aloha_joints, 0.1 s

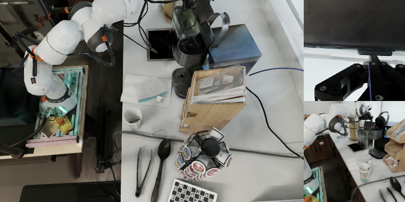R joints 13 49 20 -47 -31 140 21, 871 339 334, 71 18 -68, -23 97 2, 0. Camera 473 -572 1002, 4 45 -89, 100 -8 0
[0.221, 0.854, 0.352, -0.819, -0.538, 2.436, 0.373, 0.00]

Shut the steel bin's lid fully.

[0.253, 0.929, 0.333, -0.706, -0.546, 2.425, 0.355, 0.00]
